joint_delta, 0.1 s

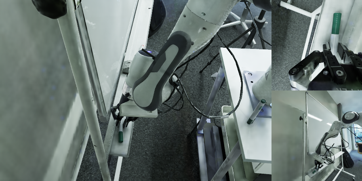R joints 13 43 7 -115 52 175 42, 617 179 28, 27 24 -93, 92 21 32, 25. Camera 513 692 846, 6 -65 -76, -100 -9 0

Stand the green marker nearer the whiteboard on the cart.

R503493491490500479516501
